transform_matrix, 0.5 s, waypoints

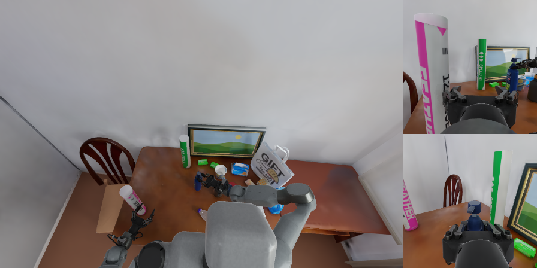R 499 86 214, 46 83 -33, 88 -48 0, 35. L 271 374 225, 95 -30 -12, -29 -96 2, 89. Camera -43 56 1366, 63 2 -78, 7 -100 3
right matrix: 0.161 0.875 0.456 0.499 0.283 -0.484 0.828 0.086 0.946 -0.004 -0.325 0.214; gripper: 0.035
left matrix: 0.123 -0.295 0.948 0.271 -0.013 -0.955 -0.296 0.374 0.992 0.024 -0.121 0.225; gripper: 0.089

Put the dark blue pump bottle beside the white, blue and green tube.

right matrix: 0.159 0.875 0.456 0.499 0.280 -0.483 0.829 0.086 0.947 -0.004 -0.322 0.216; gripper: 0.019
left matrix: 0.119 -0.336 0.934 0.224 -0.035 -0.942 -0.334 0.507 0.992 0.007 -0.124 0.211
